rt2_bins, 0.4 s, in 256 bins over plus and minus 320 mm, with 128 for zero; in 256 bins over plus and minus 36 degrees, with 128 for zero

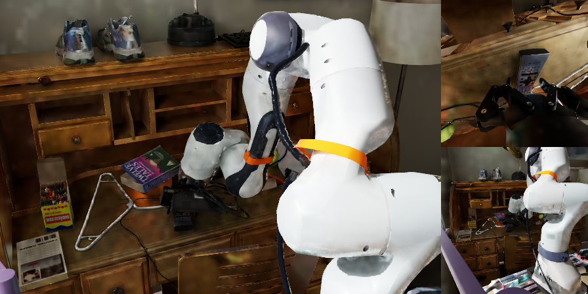R 635 -64 17, 44 -2 -90, 43 88 19, 74. Camera -272 450 715, 73 -53 -43, -58 -81 0

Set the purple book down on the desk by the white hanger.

0 128 128 128 128 128 128 32
